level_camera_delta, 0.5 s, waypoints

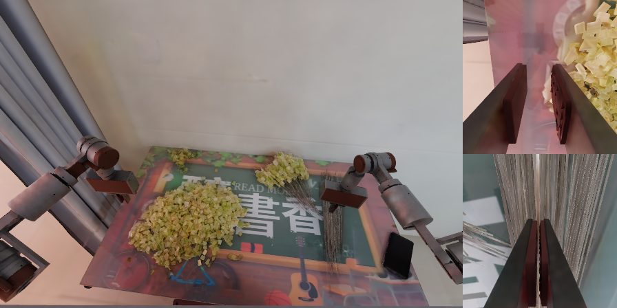R 436 851 474, 0 100 -1, 96 0 -28, 1. L -417 759 464, 0 100 0, 100 0 -8, 17. Base. Camera 884, 0 73 68, 100 0 0

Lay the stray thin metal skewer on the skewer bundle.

R500500500500500500513 L500500500500500500501 B500500500
